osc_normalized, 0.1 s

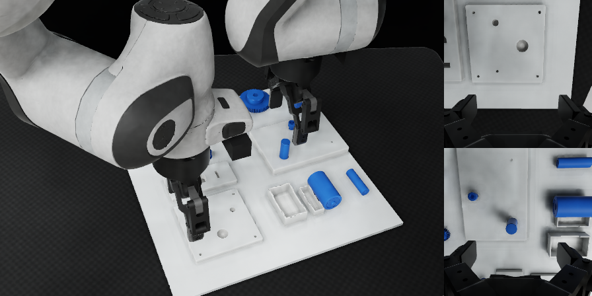R 505 -143 112, -1 1 -100, -96 -29 0, 85. L 349 24 91, 0 0 -100, -95 -31 0, 85. Camera -119 -2 700, 70 -4 -72, -5 -100 0

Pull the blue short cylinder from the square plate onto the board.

[0.000, 0.000, 0.000, 0.000, 0.000, 0.000, -1.00, -0.001, 0.000, 0.002, 0.000, 0.000, 0.000, -1.00]
